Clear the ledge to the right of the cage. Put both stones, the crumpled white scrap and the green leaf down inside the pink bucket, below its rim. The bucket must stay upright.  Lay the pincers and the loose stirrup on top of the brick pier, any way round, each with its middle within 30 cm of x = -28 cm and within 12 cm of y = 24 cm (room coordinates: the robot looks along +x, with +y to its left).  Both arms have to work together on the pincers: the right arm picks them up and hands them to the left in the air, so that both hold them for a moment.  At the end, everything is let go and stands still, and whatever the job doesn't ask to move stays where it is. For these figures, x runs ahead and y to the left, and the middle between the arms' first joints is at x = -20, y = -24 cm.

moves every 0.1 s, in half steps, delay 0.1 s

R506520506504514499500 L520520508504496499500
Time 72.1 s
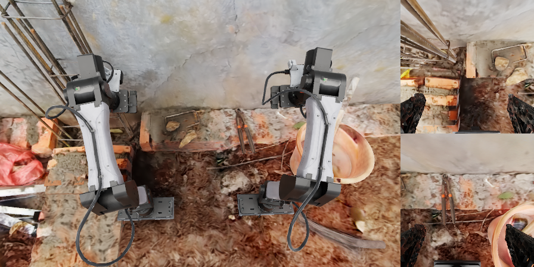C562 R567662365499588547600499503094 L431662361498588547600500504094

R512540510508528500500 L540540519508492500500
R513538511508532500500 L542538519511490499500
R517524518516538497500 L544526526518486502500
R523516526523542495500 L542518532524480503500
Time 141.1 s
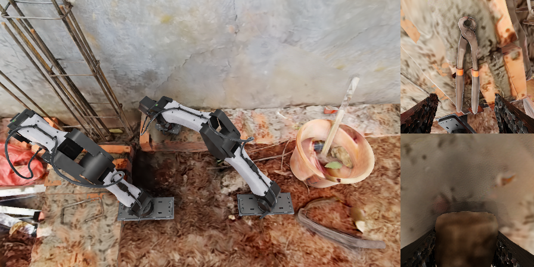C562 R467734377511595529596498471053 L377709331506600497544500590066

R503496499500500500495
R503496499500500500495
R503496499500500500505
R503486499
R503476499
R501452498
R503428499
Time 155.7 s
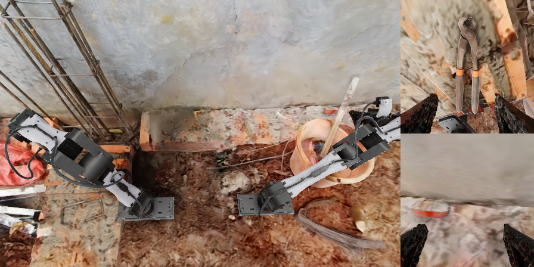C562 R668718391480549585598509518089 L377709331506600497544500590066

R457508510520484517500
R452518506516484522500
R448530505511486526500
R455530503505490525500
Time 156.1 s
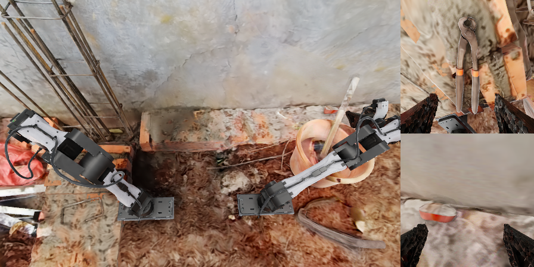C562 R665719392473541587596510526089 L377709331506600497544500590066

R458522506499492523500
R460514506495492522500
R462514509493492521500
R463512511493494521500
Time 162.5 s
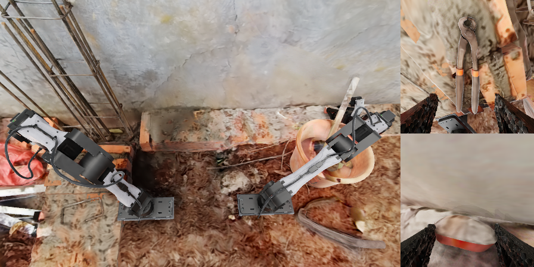C562 R649729402460537584591525532068 L377709331506600497544500590066

R501500498498500499494
R501502498498500499494
R501502498498500499495
R501500498498500499495
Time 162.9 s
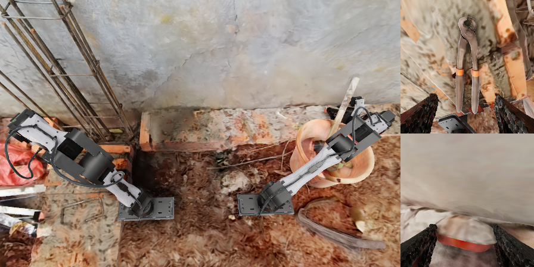C562 R649729402460537584591525533066 L377709331506600497544500590066

R501500498498500499507
hold
hold
hold
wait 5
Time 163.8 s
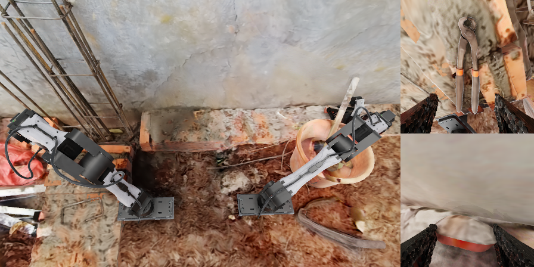C562 R649729402460537584591525532066 L377709331506600497544500590066

hold
hold
hold
R503496497
R505490491
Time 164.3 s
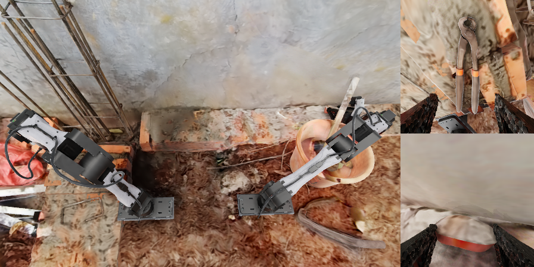C562 R649729402460538584591525532066 L377709331506600497544500590066

R511482478
R516478467
R519470460
R521470452
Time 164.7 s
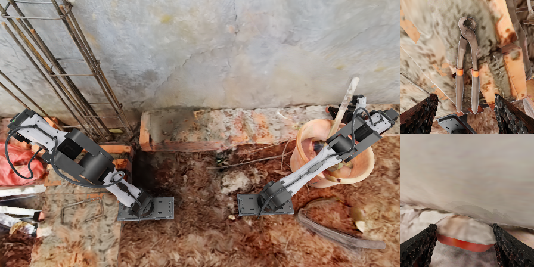C562 R650725401460538583591523534066 L377709331506600497544500590066

R512486462500502506500
R501502475500500508500
R493510487499500510500
R494510492500500508500
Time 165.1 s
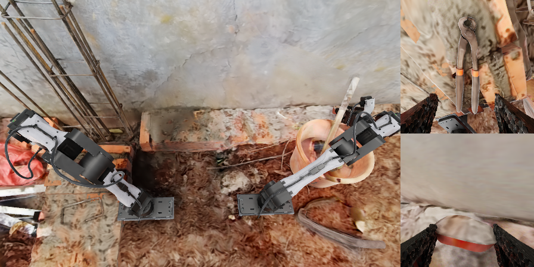C562 R653721396461538584592522533066 L377709331506600497544500590066

R495510494500500506500
R497510495500500506500
R497510497500500506500
R497510497500500506500
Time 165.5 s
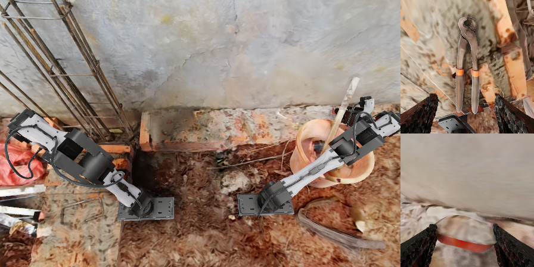C562 R652721396460538583592522533066 L377709331506600497544500590066

R499510497
R501510498
R500508500
R500510500
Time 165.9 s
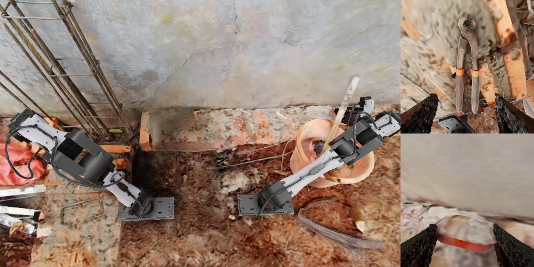C562 R652721396460538583591523533066 L377709331506600497544500590066

R503512499
R503512499
R503510499
R501506498
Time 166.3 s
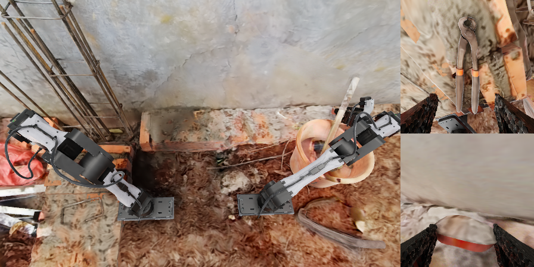C562 R652722396460537584591524533066 L377709331506600497544500590066

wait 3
R520486502502502486500
R541474502503506470500
R560460502504508455500
R573446500503510442500
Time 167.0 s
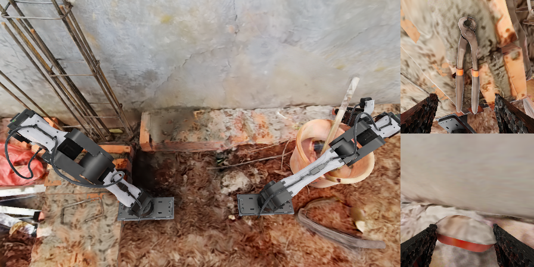C562 R653722396461538584592522533066 L377709331506600497544500590066

R575422494501512435500
R574396490499512429500
R557364472494510427500
R537354455489508429500
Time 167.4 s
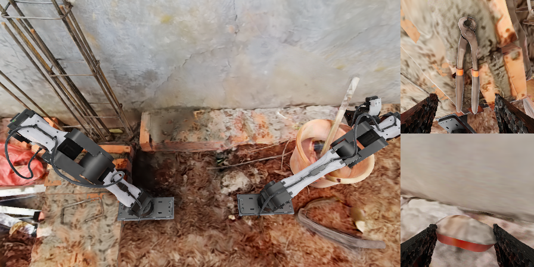C562 R663715394475546585596500529066 L377709331506600497544500590066

R504362434481506440500
R476378417476504450500
R454412414472500464500
R443436419469498471500
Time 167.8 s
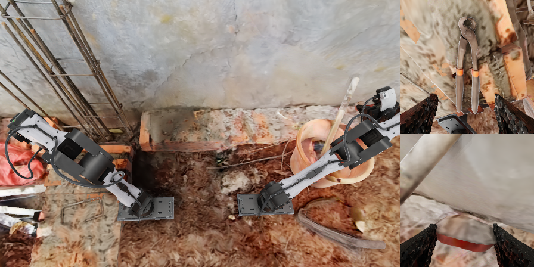C562 R663697386487554583594479528066 L377709331506600497544500590066

R441456427469498478500
R432472429468496482500
R426476429468494482500
R426476429468492482500
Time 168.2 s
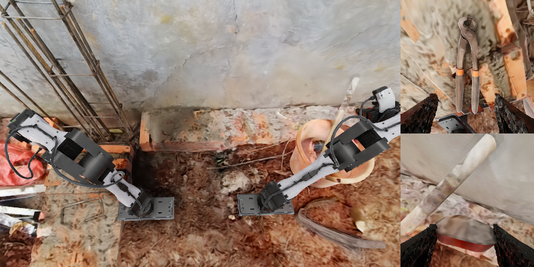C562 R653691377489564576591476533066 L377709331506600497544500590066

R423480430468488482500
R418488433467486484500
R414500433467484485500
R412506433466482487500
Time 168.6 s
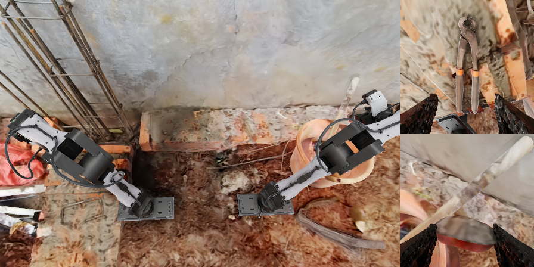C562 R643689368488573567588477541066 L377709331506600497544500590066

R412506435466480487500
R410508438468478490500
R408512438467476492500
R410514434467476492500
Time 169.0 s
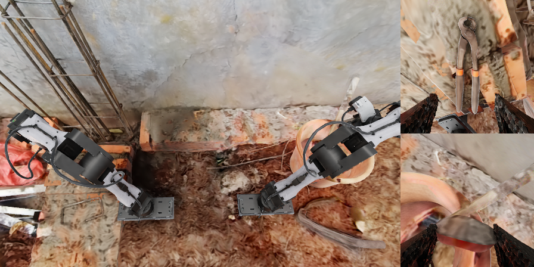C562 R631691360483581557583481552066 L377709331506600497544500590066

R410518432465476491500
R415532438465472491500
R420544441465468491500
R438544451469472492500
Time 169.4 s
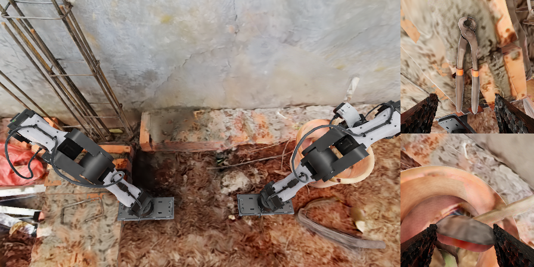C562 R619694353477587544577488563065 L377709331506600497544500590066

R459552464476480490500
R478552476485488489500
R488552486490494486500
R501542496495496484500
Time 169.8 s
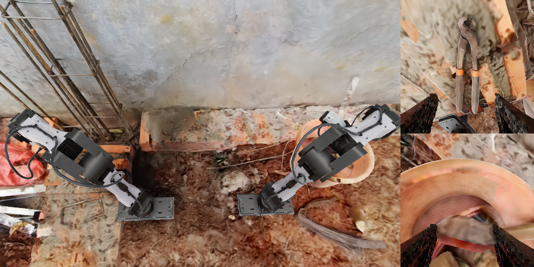C562 R611704349470590533571498570065 L377709331506600497544500590066

R507524498495496482500
R508518500497496482500
R507520498497498482500
R503524497494498486500
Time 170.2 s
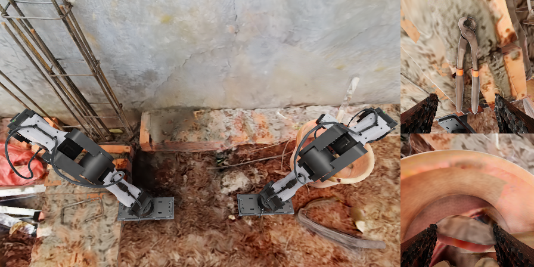C562 R611708350471590533570496571065 L377709331506600497544500590066

R501522496494498486500
R505518497496498486500
R504522495493500487500
R504522495493500487500
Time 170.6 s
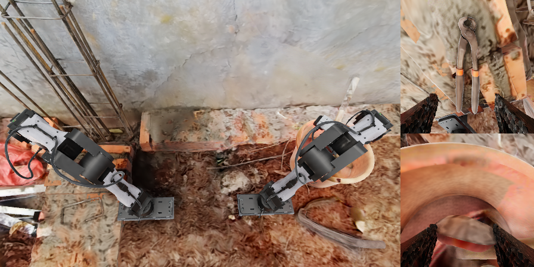C562 R611711350472590533569495572065 L377709331506600497544500590066

R502518494493500487500
R502512494493500489500
R502508492493500489500
R502506492493500489500
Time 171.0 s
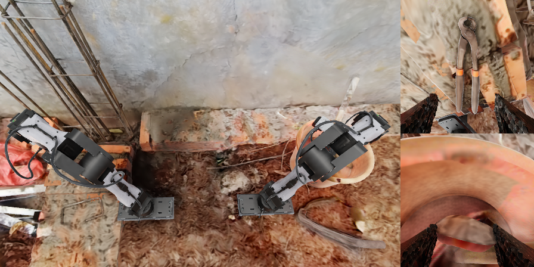C562 R611713351472590533569494572065 L377709331506600497544500590066

R502506492493500489500
R502506492493500489521
R502504492494502492521
R504498495496502492513
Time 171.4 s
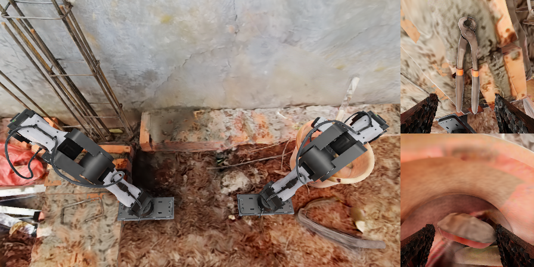C562 R611714350474591531569495572079 L377709331506600497544500590066

R503494497500502494500
R501494498
hold
hold
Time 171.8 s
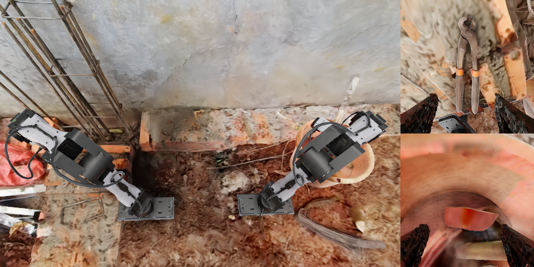C562 R611714349477592531569493572085 L377709331506600497544500590066

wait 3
R501488498
R501474496
R502446492
R505418489
R503398484
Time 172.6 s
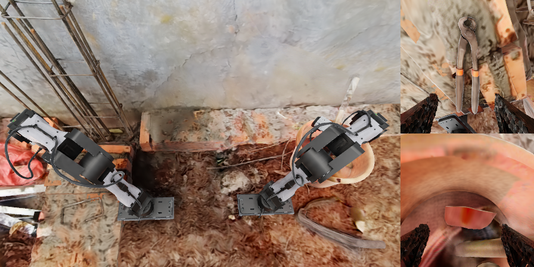C562 R612711350478592531569492572085 L377709331506600497544500590066

R497396476
R487426473496498507500
R482458476495498509500
R481482479495496509500
